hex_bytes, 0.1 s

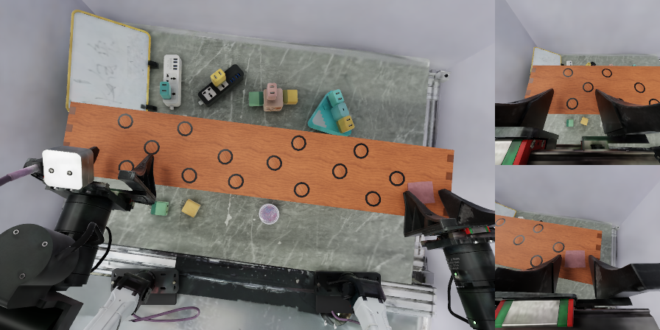R 317 464 -20, -8 34 94, 100 1 8, 61. L -208 442 46, 10 36 93, 99 1 -11, 91. Camera 853, 1 100 7, 100 -1 0

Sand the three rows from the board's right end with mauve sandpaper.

8057FE7F58048067F776B80080080080080080000E
